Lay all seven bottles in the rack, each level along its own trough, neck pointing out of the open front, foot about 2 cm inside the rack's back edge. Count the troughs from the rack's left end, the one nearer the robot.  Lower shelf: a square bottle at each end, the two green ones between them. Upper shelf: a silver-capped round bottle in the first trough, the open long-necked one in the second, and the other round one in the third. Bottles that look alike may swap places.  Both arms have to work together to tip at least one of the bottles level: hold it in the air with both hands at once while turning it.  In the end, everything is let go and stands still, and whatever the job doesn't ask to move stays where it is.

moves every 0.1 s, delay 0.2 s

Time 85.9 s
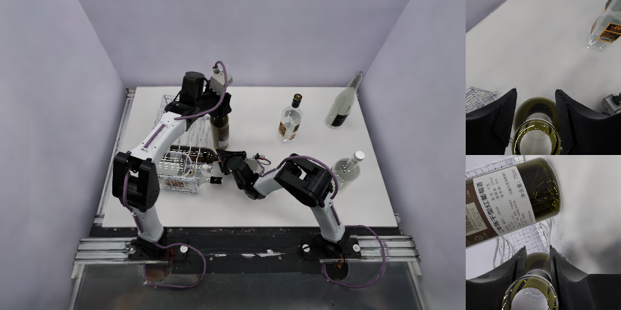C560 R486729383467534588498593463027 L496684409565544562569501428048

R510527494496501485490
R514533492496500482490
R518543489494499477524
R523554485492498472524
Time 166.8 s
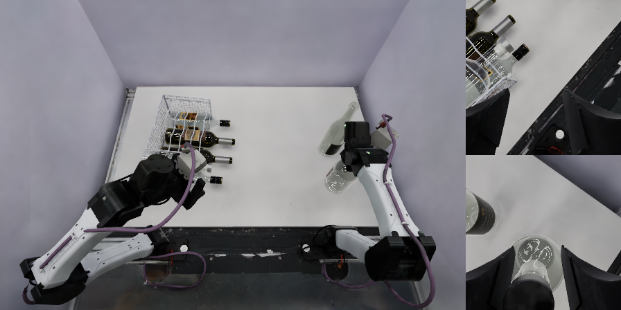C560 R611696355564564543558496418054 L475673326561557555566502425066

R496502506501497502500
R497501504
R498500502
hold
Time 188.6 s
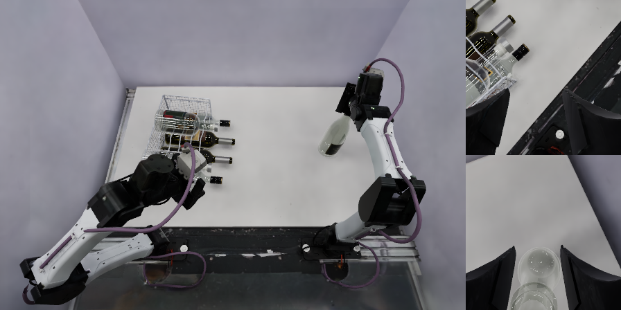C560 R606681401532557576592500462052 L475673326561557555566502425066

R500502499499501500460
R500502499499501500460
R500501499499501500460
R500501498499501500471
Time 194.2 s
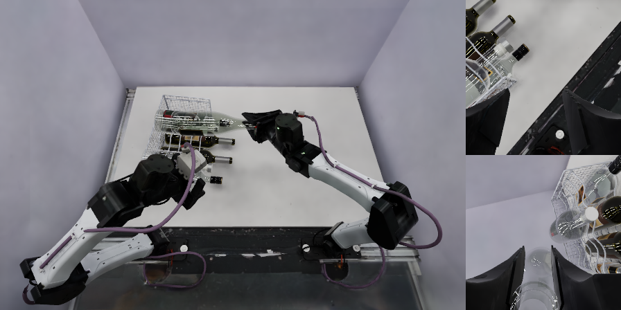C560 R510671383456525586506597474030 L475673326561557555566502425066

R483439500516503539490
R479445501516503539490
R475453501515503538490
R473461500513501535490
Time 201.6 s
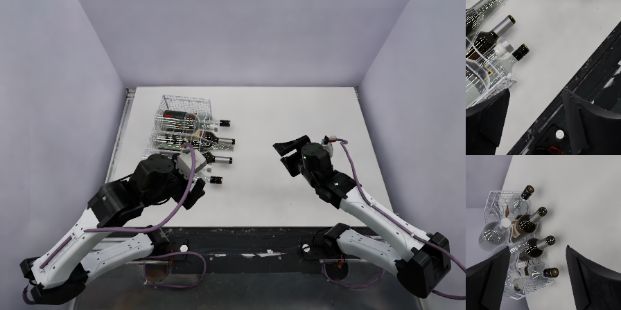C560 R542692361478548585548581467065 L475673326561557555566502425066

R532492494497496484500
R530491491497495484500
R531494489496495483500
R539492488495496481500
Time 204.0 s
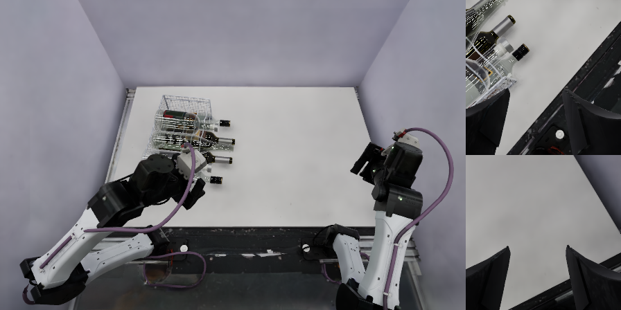C560 R605677339532561573588509454065 L475673326561557555566502425066

R508488500500497494500
R508488501500497495500
R508489501500497495500
R506489502500497496500
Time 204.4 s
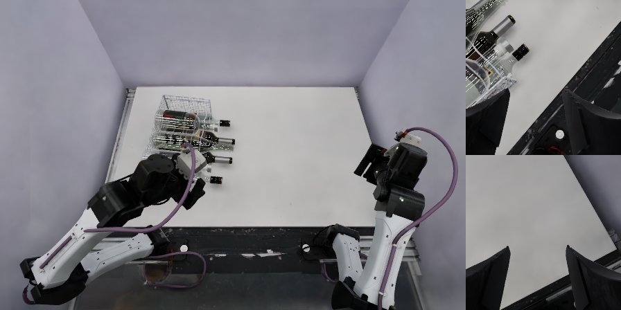C560 R607676337535560572589504454065 L475673326561557555566502425066

R503490503500497497500
R501491504501496498500
R501491505501497499500
R501492505501497499500
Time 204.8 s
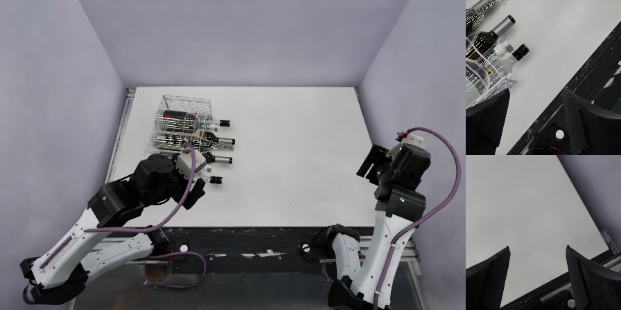C560 R609676336537559572589501454065 L475673326561557555566502425066

R501492505
R501493505
R501497504
R500499503
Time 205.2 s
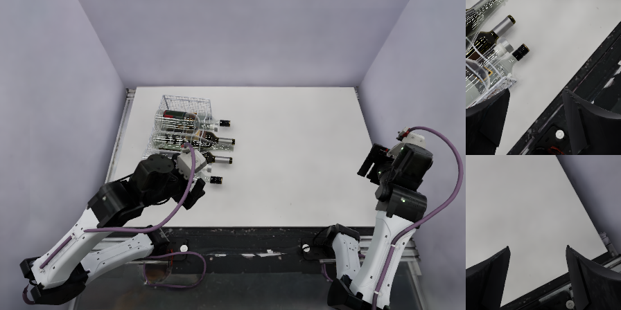C560 R609674336536558573590500456065 L475673326561557555566502425066

hold
hold
hold
hold
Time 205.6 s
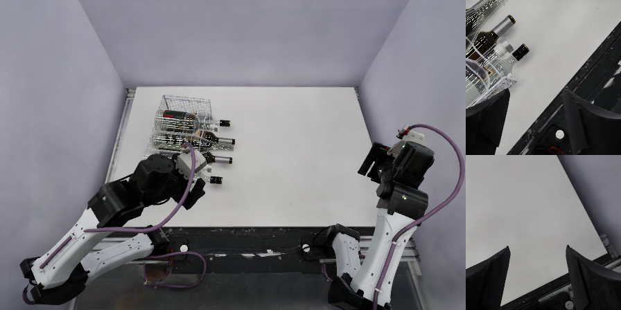C560 R609674337535559573590500457065 L475673326561557555566502425066

hold
hold
hold
hold
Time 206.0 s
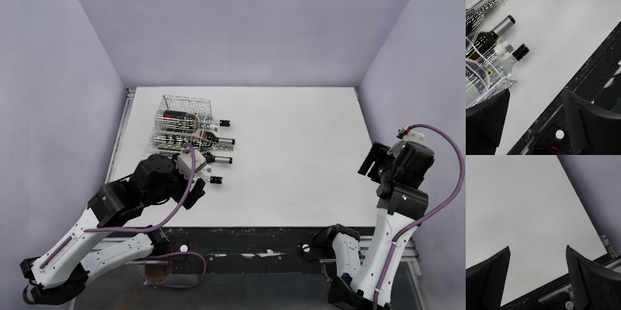C560 R609674337535559573590500457065 L475673326561557555566502425066

hold
hold
hold
hold
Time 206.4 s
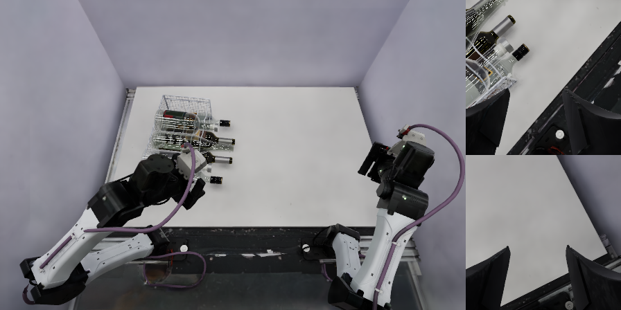C560 R609674337535559573590500457065 L475673326561557555566502425066

hold
hold
hold
hold
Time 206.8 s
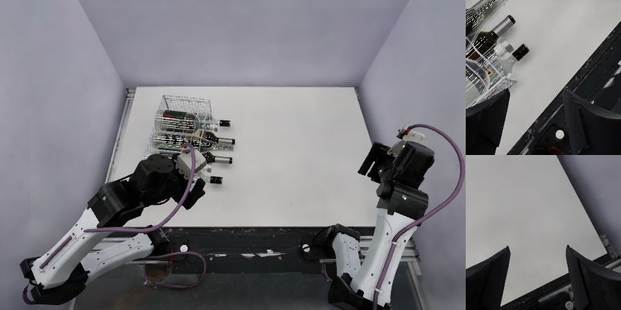C560 R609674337535559573590500457065 L475673326561557555566502425066

done
